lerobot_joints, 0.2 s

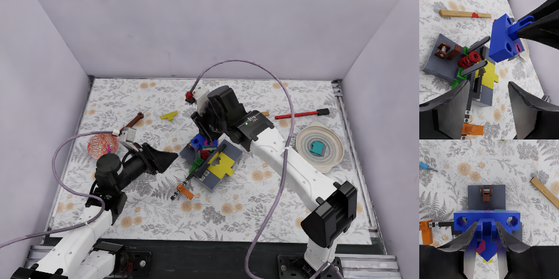R joints 39 111 106 -39 -10 -8, 384 41 222, 45 58 -68, 79 -62 -1, 21. L joints -9 64 26 26 31 -40, 310 149 190, 75 -63 -18, -34 -62 71, 51. Camera -5 10 909, 46 2 -89, 2 -100 0
{"right_j1.pos": 39.0, "right_j2.pos": 111.2, "right_j3.pos": 106.3, "right_j4.pos": -39.0, "right_j5.pos": -10.0, "right_j6.pos": -8.1, "right_grip.pos": 23, "left_j1.pos": -8.7, "left_j2.pos": 63.9, "left_j3.pos": 25.7, "left_j4.pos": 25.8, "left_j5.pos": 31.4, "left_j6.pos": -40.2, "left_grip.pos": 55}

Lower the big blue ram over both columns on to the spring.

{"right_j1.pos": 39.4, "right_j2.pos": 111.9, "right_j3.pos": 104.5, "right_j4.pos": -38.7, "right_j5.pos": -9.8, "right_j6.pos": -9.1, "right_grip.pos": 0, "left_j1.pos": -8.7, "left_j2.pos": 63.9, "left_j3.pos": 25.7, "left_j4.pos": 25.8, "left_j5.pos": 31.5, "left_j6.pos": -40.2, "left_grip.pos": 55}
